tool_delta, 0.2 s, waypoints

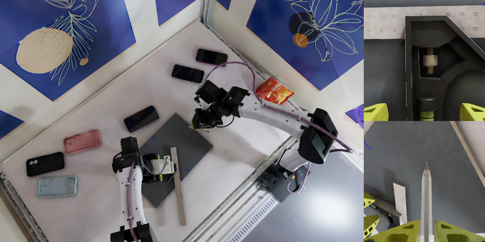R 60 880 247, -46 87 -19, 86 49 16, 7. L -91 957 94, 41 91 6, 13 1 -99, 50. Camera 999, 0 96 29, 100 0 0

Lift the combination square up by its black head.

R500500500500500500493 L498500505500499500501
